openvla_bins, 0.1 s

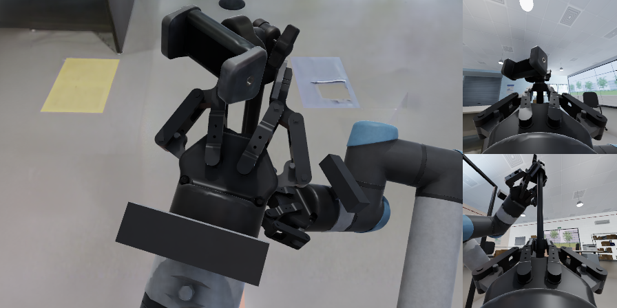R 18 67 479, -81 -13 -57, -30 -74 60, 27. L 22 -67 310, 28 -95 17, 96 26 -13, 32. Camera 1242, 4 -64 -76

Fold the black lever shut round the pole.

128 128 128 128 128 128 21 128 128 128 128 128 128 23
